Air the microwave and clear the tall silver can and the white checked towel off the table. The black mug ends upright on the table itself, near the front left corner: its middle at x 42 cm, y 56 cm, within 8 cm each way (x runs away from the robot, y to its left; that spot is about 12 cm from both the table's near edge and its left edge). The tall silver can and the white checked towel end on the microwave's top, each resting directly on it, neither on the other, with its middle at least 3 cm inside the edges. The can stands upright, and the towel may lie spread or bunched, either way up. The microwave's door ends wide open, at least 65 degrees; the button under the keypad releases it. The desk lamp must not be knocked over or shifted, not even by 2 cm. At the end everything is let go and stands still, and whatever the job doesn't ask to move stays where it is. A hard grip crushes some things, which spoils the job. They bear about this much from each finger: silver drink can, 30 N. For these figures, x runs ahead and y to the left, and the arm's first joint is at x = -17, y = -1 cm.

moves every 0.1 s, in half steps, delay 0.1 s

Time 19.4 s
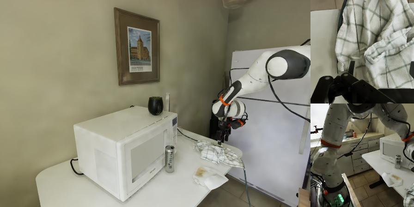C513 R615627489500600500421500439087e629493393

R500498496
R501498496
R501498496
R501498496
R501498496
R501498496
R501498496
R501498496
R501498496
R501498496
R501498496
R501498496
R501498496
R502524494
R503550493500498500500
R502574494
R501592498502496501500
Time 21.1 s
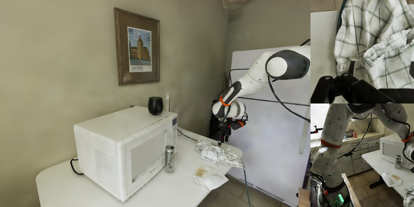C513 R615628489500600499421500439087e629493394

R500574504
R502572507502496501500
R500562511
R500558513502494501500
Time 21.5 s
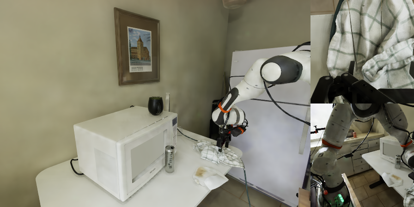C513 R616638487501600499422500438087e627497397

R499546515
R496542516
R496540518
R494538517
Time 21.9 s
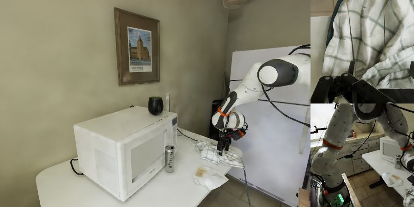C513 R616644486501600499423500437087e626500400

R496538518
R496540516
R497542514
R497548514502496501500
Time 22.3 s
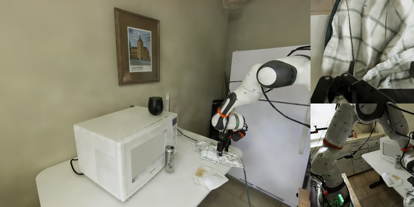C513 R616646486501600499423500436088e626501401

R497548514
R498546512
R498546512
R498546512
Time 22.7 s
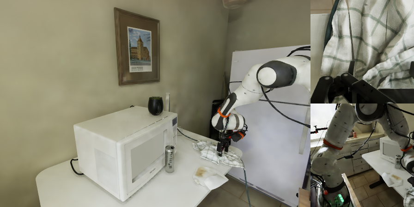C513 R616646486500600499423500436088e626502401

R498546512
R498546512
R498546512
R498546512
R498546512
R498546512502498501460
R498546512502498501460
R500546511502498501460
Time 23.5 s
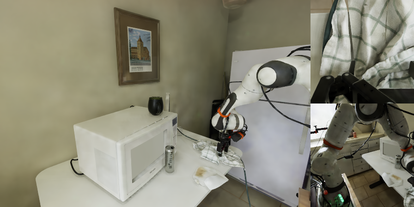C513 R615645487499600500424499436081e626501401

R506554502499498497460e491534524
R507568494497498497460
R508580484493498495460e484544530
R509584482493498495460
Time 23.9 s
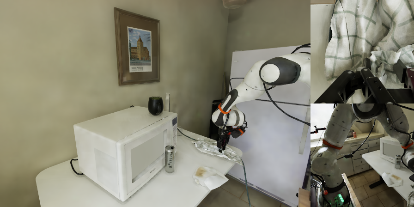C513 R615640490498600503423500436044e628499399

R510584478492498493467e484544532
R511584476491498495477
R510586474491498495487
R510586474491498495488
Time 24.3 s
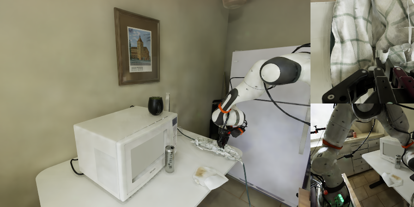C513 R615639491497600504423500436012e628499399

R510586474492498493488
R510586474492498493488
R510586474492498493490
R510586474492498493490
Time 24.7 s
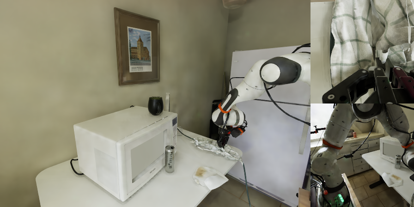C513 R615639491497600504423500436011e628499399

R510586474492498493490
R510586474492498493490
R510586474492498493490
R510586474492498493490
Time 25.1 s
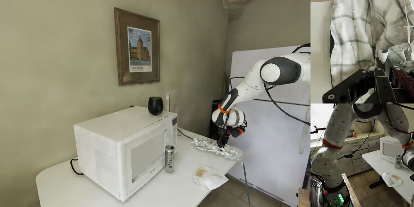C513 R615639491497600504423500436011e628499399

R510586474492498493490
R510586474492498493490
R510586474492498493490
R510586474492498493490
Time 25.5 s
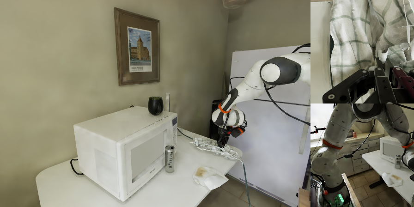C513 R614639491497600504423500436010e628499399

R510586474492498493490
R510586474492498493490
R512586474492498493490
R512586474492498493490
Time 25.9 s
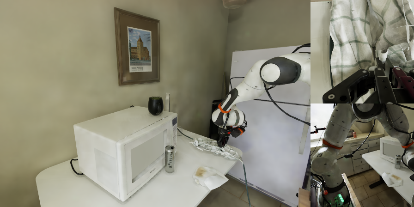C513 R614639491497600504423500436010e628499399

R512586474492498493490
R512586474492498493490
R512586474492498493490
R512586474492498493490
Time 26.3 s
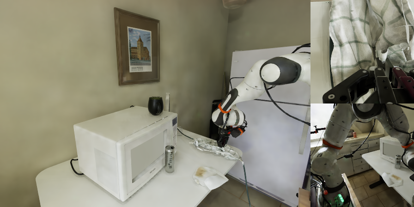C513 R614639491497600504423500436010e628499399

R512586474492498493490
R512586474492498493490
R512586474492498493490
R512586474492498493490
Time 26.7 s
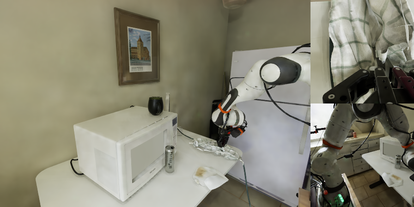C513 R614639491497600504423500436010e628499399

R512586474492498493490
R512586474492498493490
R512584474492498493490
R512586474492498493490
R512586474492498493490
R512584474492498493490
R512584474492498493490
R512584474492498493490
R512584474492498493490
R512584474492498493490
R512584474492498493490
R512584474492498493490
R512584474492498493490
R512584474492498493490
R512584474492498493490
R512584474492498493490
R512584474492498493490
R512584474492498493490
R512584474492498493490
R512584474492498493490
R514584475492498493490
R514584475492498493490
R514584475492498493490
R514584475492498493490
R514584475492498493490
R514584475492498493490
R514584475492498493490
R514584475492498493490
R514584475492498493490
R514584475492498493490
R514584475492498493490
R514584475492498493490
R514584475492498493490
R514584475492498493490
R514584475492498493490
R514584475492498493490
R514584475492498493490
R514584475492498493490
R514584475492498493490
R514584475492498493490
R514584475492498493490
R514584475492498493490
R514584475492498493490
R514584475492498493490
R514584475492498493490
R513556477492498493490
R513530477492498493490
R513502477492498493490
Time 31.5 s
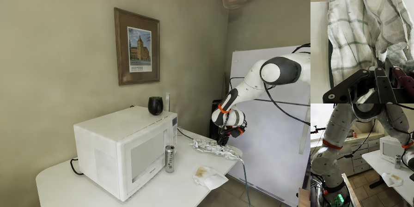C513 R614639490497600503423500436009e628498399

R512474479492498493490
R510448478492498493490
R508424484494500493490
R503406486
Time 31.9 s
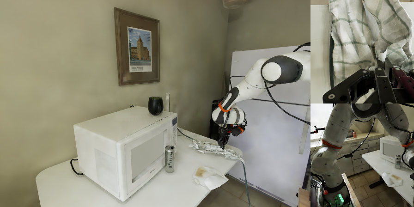C513 R615636489498600501424499435009e628497397

R502394490
R493384489
R488376491
R481370495
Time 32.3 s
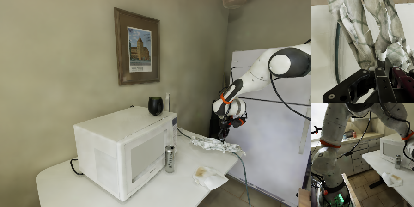C513 R614622489498600501425499434009e631491391

R477366500
R474364505
R475364510
R474366512500504496490
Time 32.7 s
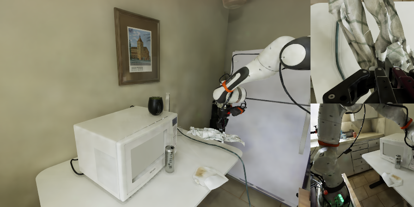C513 R610603489498600500425498434009e634485384

R475366514500504494490
R475366514500504494490
R475366514500504494490
R475368516500504494490
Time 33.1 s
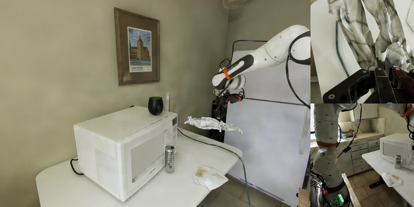C513 R606586490497600500425498434009e637481380

R477368517501504492490
R485406516499504491490
R493446512499504491490
R500480511499504491490
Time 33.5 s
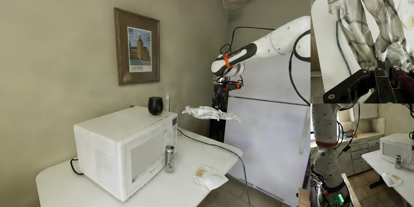C513 R601567491496600500425497434009e638480377

R505498510499506491490
R505502510499506491490
R505502510501504492490
R502500511501504492490
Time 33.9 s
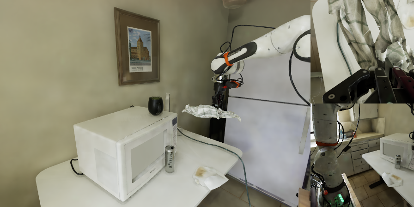C513 R601565491497600500425498434009e638480378

R501500509
R500498506
R500498504
hold
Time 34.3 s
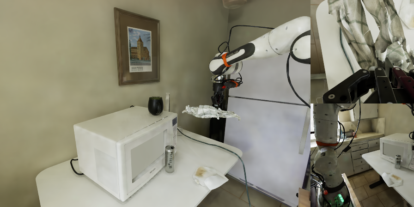C513 R601565493500600500424500435009e637481379

hold
hold
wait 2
R489458479502496505490
R478414462507494511490
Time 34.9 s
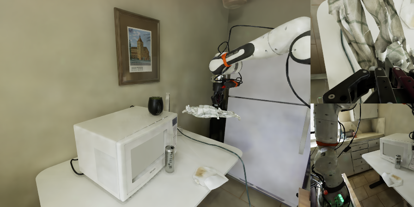C513 R601564493501600500424501436009e637481378

R467374445510492514490
R464348431511490517490
R457344420511490517490
R452352416511492517490
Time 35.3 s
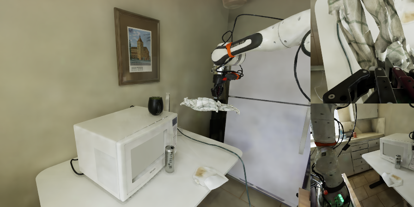C513 R597552489496600503426500433009e640478373

R439370411511492517490
R427384409511492515490
R426414412510492514490
R428438419508494512490
